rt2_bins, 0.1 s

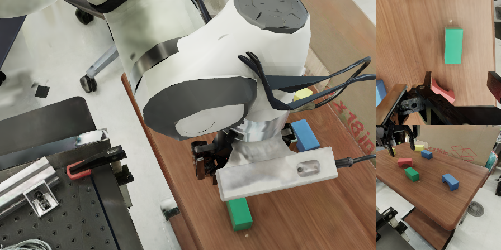R 499 -13 98, 1 2 -100, -99 15 -1, 72. Camera 311 -293 725, 20 52 -83, 93 -36 0

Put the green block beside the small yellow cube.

0 127 126 127 128 128 128 0
